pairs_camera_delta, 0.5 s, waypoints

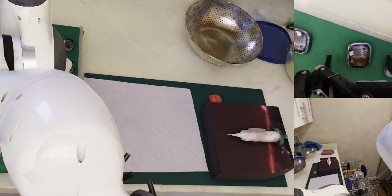R -286 10 866, -28 52 81, -36 -83 42, 87. Camera 859, 25 -51 -82

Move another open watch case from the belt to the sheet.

position x=-2 y=+2 z=+5 rotation rx=+1.1 ry=+1.6 rz=+0.2 grip=+1
